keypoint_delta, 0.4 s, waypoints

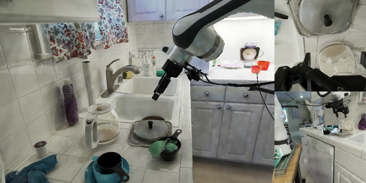R 60 288 699, -53 85 1, -17 -10 -98, 83. Camera 464, -2 35 94, 100 5 0

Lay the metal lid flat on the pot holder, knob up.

R505498499506504495505501496
